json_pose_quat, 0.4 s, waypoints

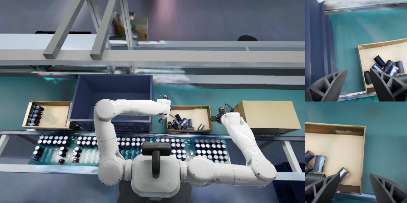R 436 -445 241, 53 8 -84, 12 -99 -2, 46. L 461 -56 353, 54 -8 -84, -14 -99 1, 46. Camera -155 -3 1369, 55 3 -84, 3 -100 -2
{"right": {"position": [0.436, -0.445, 0.241], "rotation": [0.025, -0.958, -0.054, -0.280], "gripper": 0.046}, "left": {"position": [0.461, -0.056, 0.353], "rotation": [0.023, 0.956, -0.067, 0.284], "gripper": 0.046}}

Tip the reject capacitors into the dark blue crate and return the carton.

{"right": {"position": [0.476, -0.454, 0.189], "rotation": [0.006, -0.968, -0.028, -0.250], "gripper": 0.045}, "left": {"position": [0.470, -0.084, 0.218], "rotation": [-0.004, 0.977, -0.008, 0.214], "gripper": 0.045}}
